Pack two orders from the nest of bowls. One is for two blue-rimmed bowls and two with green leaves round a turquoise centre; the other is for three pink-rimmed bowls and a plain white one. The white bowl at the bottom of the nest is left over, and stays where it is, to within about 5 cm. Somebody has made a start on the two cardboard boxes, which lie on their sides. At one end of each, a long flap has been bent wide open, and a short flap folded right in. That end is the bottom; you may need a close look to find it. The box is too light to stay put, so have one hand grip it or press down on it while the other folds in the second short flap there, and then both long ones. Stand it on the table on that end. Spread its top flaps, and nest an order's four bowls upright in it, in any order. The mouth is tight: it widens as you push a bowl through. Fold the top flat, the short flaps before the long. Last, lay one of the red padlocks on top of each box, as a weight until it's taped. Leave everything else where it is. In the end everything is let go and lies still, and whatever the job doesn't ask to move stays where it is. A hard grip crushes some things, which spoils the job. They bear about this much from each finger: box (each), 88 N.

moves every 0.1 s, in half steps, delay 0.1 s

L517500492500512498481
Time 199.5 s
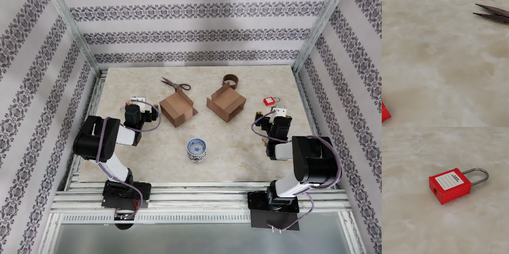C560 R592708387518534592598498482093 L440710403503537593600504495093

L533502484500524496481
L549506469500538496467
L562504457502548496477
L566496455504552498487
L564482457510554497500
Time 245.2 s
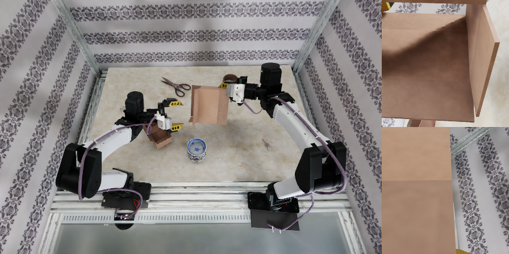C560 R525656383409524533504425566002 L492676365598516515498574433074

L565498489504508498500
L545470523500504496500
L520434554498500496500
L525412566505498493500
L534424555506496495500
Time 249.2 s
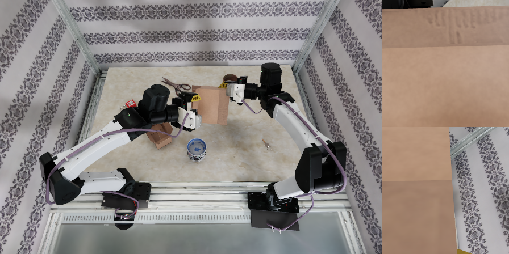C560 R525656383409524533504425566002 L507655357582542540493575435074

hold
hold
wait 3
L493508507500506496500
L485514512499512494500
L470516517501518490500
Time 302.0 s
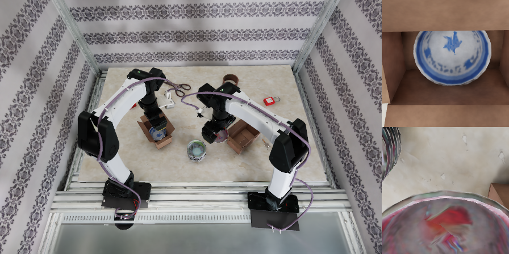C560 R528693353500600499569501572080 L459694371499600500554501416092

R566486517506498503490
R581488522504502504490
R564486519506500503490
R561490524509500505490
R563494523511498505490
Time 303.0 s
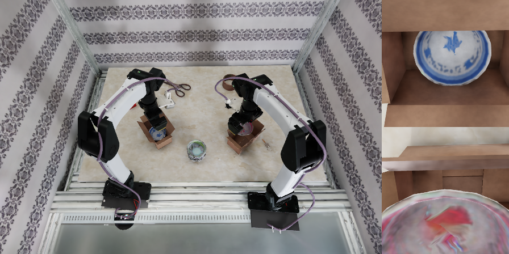C560 R553696362500600497577502564080 L459694371499600500554501416092

R531520531517498506490
R516514522517496506490
R505510513515494504490
R500510504511494505490
R500506502510494503490
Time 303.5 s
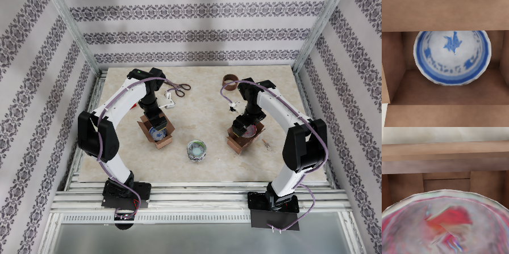C560 R558703363500600497577502563080 L459694371499600500554501416092

R500504504510494503490
R500504502510494503490
R500504502508496503490
R500504502508496503490
R500498504510496503490
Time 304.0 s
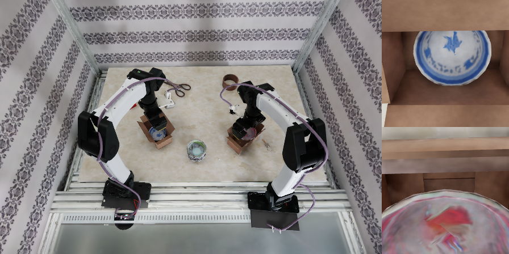C560 R559706362501600496577502564080 L459694371499600500554501416092

R500496504510496503490
R499492506511496505490
R499490506511496505490
R499490506511496505490
R499490506508496503490
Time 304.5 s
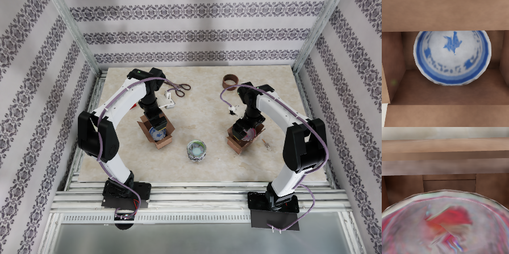C560 R559707362500600497577502564080 L459694371499600500554501416092

R499494506506498503490
R500498504
hold
hold
hold
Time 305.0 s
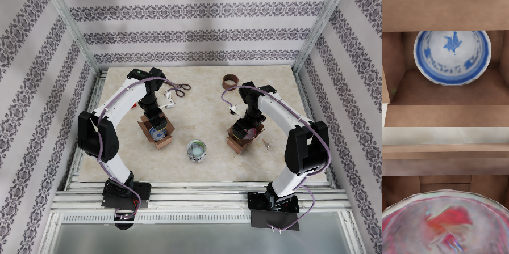C560 R559706363499600500576500565080 L459694371499600500554501416092

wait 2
R498518502502500500490
R497536506506500501490
R498548502
R498544502
R497530506
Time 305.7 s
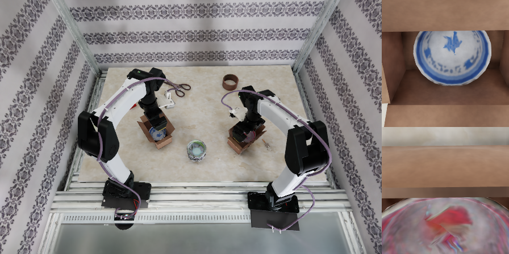C560 R559711362498600501576501565080 L459694371499600500554501416092

R500532500
R502538498496500496490
R503542494494500497490
R505544489491500495490
R506548485489500493490
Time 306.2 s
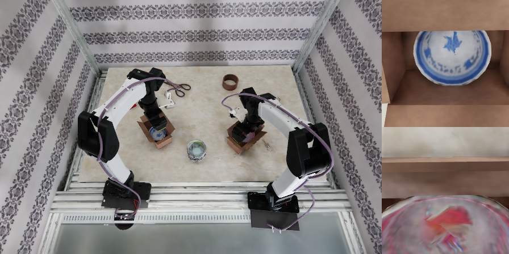C560 R558712363496600506576499565080 L459694371499600500554501416092

R508550483487500493490
R508548481485500494490
R506542485487500493490
R505532491489500493490
R507530489489500493490
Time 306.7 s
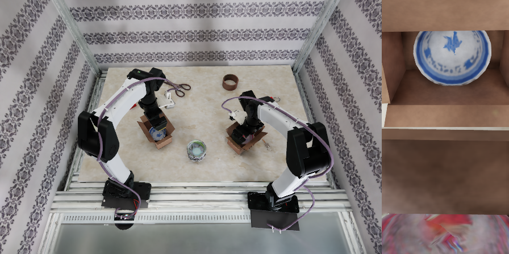C560 R559716362496600505576500565080 L459694371499600500554501416092

R507530489489500493490
R507530489489500493490
R507530489489500493490
R507530489489500493490
R507530489489500493490
R507530489489500493490
R505512489487500493514 L521500490
R503494490485500492500 L540500478
R503492492485500492505 L563502465500502500500
R502494486483500494500 L572502456
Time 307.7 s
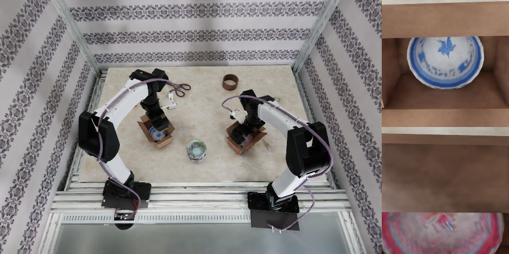C560 R559715363497600505576499565090 L462694369499600500553501415092

R501494490489500495500 L568502459500498500500
R501482492491500495506 L566500459500496500500
R501472492492500497506 L568500459
R501464492492500497500 L568500461500496500500
R501460490491500495500 L572498460
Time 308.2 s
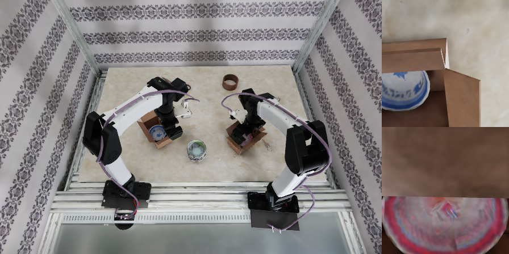C560 R560713361498600500576501565092 L477695359498600499548500413092

R502456486489500495500 L576494462502494498500
R504454483491500495500 L577490466504494496500
R504446483491500495500 L573488468504494496500
R504440483491500495500 L565490471504494496500
R503436488493500495500 L560490475502494496500
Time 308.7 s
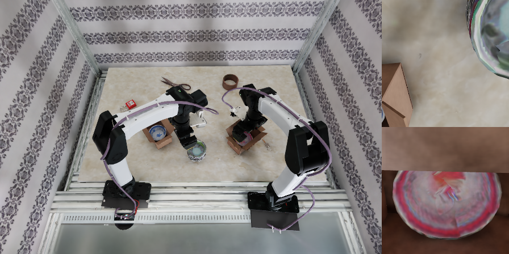C560 R560707361499600498576502565092 L491696350497600499546501411092

R503442488493500495500 L550490479502494496500
R504456483493500495500 L539488486502494496500
R503464488495500494500 L531488487502494498500
R501468494 L529488489
R500468500500500496500 L527490491
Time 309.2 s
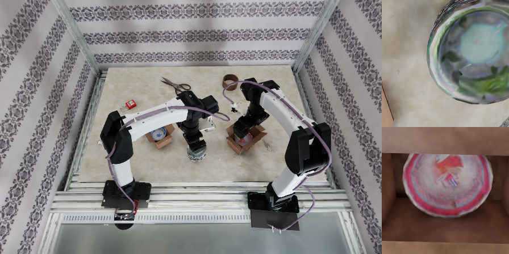C560 R560699361499600497576503565092 L499696346498600500547501412092

R498470502 L523490489500498498500
R498474502500500496500 L519490490
R498474502 L519488490
R498476502500500496500 L521488490
R500484500 L515488492
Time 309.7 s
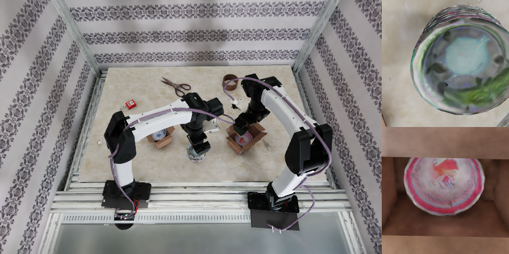C560 R559695363498600500576502565092 L502696345498600500547501412092

R500490496 L509490493
R502492496 L504490496
R502492496 L504490496
R500492496 L504490496
R500492498 L504490496
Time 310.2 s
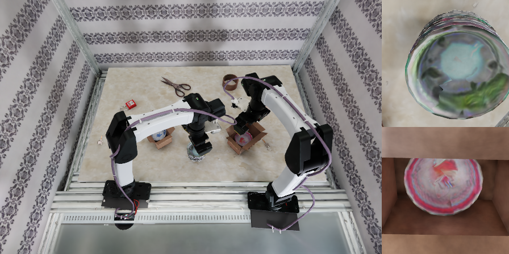C560 R559694363498600500576501565092 L504696344499600501547501412092

R500494498 L502490496
L500494496
R504504496 L498498496
R504504498
hold
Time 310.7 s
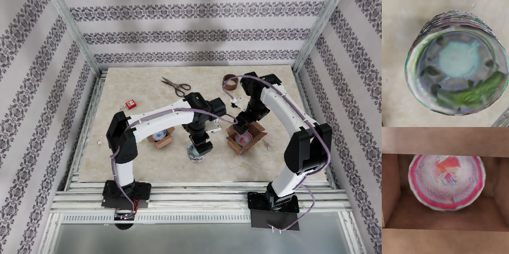C560 R559693362499600498576502566092 L504695344498600501548501412092

hold
hold
hold
L513516505502500496500
L521532510505500491500
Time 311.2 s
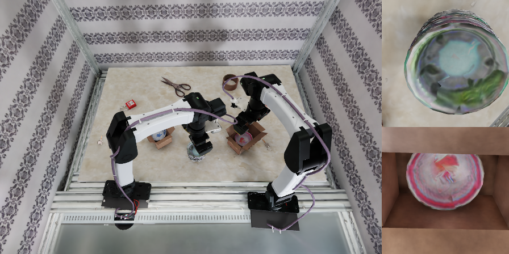C560 R559693362500600498576501565092 L504695344498600500548501412092

L523550510505500491500
L521560510503500492500
L519556510503500494500
L519548510503500492500
L517534508503500492500
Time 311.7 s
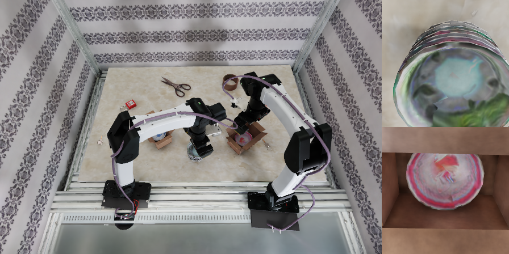C560 R559693362500600498576501565092 L505702344499600501547501412092

L511528505503500494500
L506526503502500496500
L502528500
L498528498500500500500
L498526498
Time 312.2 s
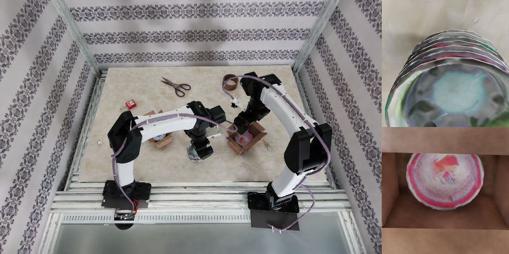C560 R559693362500600498576501565092 L505706344499600501547501412092

L498526498500500500500
L500522500
L502518502
L504514502
L502514502
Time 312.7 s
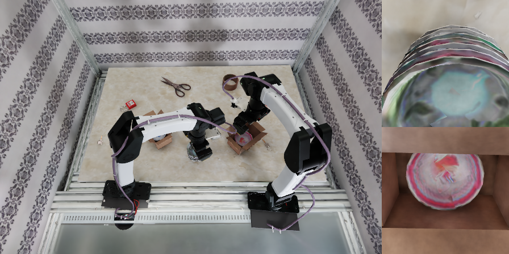C560 R559693362500600498576501565092 L504708344498600500547501412092

L502514502
L502514502
L502510502
L504506502
L502502502
hold
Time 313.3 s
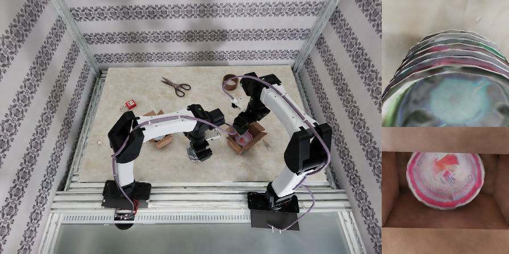C560 R559694362500600498576501565092 L505710344499600501547501412092

hold
hold
L500500500498500502474
L500498500498500500474
L500498500498500500486
